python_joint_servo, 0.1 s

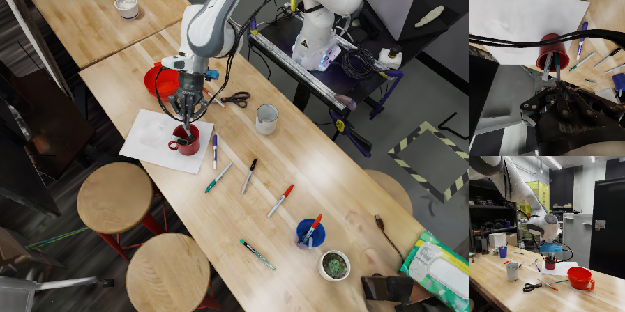R joints -3 12 5 -125 80 157 -104, 654 35 150, 57 40 -71, -55 84 3, 9. Camera 886 531 962, -30 -34 -89, -75 66 0
arm.servo_j([-0.059, 0.210, 0.081, -2.181, 1.391, 2.748, -1.817])
arm.gripper.move(0.009)

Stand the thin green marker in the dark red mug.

arm.servo_j([-0.054, 0.257, 0.089, -2.163, 1.464, 2.788, -1.893])
arm.gripper.move(0.000)
